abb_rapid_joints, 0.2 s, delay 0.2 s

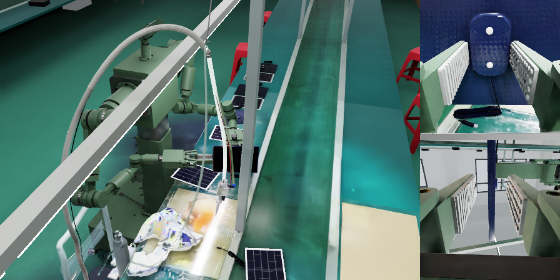R joints 102 -59 -3 112 -82 -71 100, 364 -154 162, 94 34 -1, -34 94 0, 30. L joints -89 -114 113 -95 -56 53 73, 473 -95 156, 33 -94 0, -94 -33 0, 41. Camera 865 -1539 1277, -28 78 -56, 94 34 0
T_ROB_R: MoveAbsJ [102.0,-59.0,-2.9,112.1,-82.1,-71.1,99.8], vmax, fine, tool0;
T_ROB_R: g_MoveTo 30.2;
T_ROB_L: MoveAbsJ [-89.1,-114.3,112.9,-95.3,-56.3,52.7,73.2], vmax, fine, tool0;
T_ROB_L: g_MoveTo 41.3;

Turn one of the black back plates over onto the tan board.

T_ROB_R: MoveAbsJ [104.7,-61.0,-1.4,110.1,-79.2,-69.4,99.3], vmax, fine, tool0;
T_ROB_R: g_MoveTo 0.0;
T_ROB_L: g_MoveTo 28.0;
